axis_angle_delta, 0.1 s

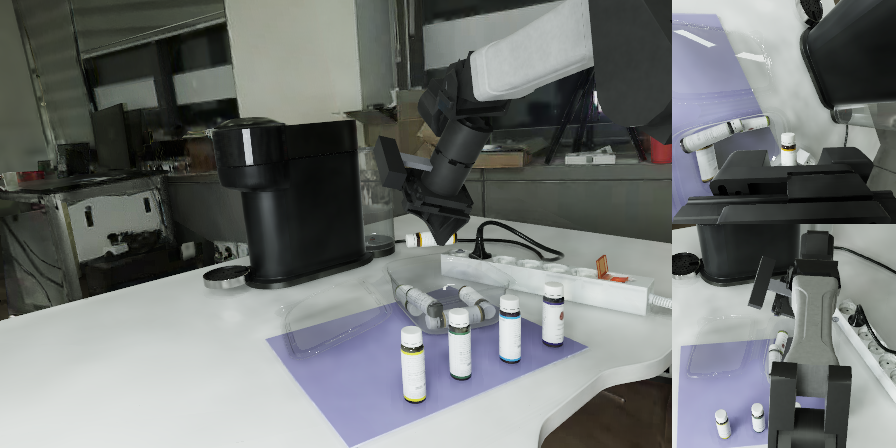R 606 -147 106, 54 11 -83, 79 -39 47, 20. Camera 71 313 294, 87 -45 -22, -47 -88 -9

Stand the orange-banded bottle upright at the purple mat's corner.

position: -0.3 -0.1 0.3; rotation: 0.92 -0.40 -0.02 0.5; gripper: 0.9
